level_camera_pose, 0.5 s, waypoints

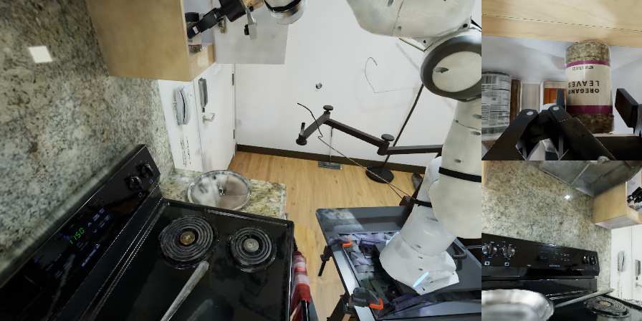R -145 105 787, -87 49 3, -3 0 -100, 56. Camera 757, 0 59 81, 100 0 0
R464526447413549503497500400056

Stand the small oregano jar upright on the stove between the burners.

R464526448413550503496500400056
